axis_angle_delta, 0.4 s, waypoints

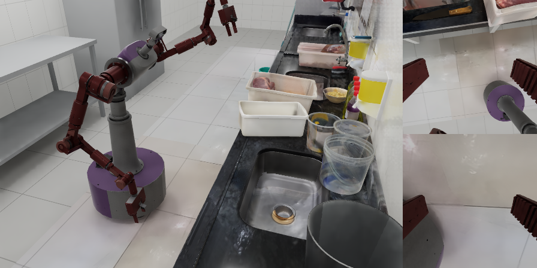R 302 -407 -604, 12 -1 -99, 2 -100 1, 92. L 669 412 349, 34 -6 -94, -18 -98 0, 92. Base. Camera 1086 -1729 827, -25 83 -50, 96 28 0

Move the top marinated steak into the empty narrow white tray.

right position: 0.0 0.0 0.0; rotation: -0.59 -0.66 0.47 0.1
left position: 0.0 0.0 0.0
base: 1.3 -1.3 -0.1
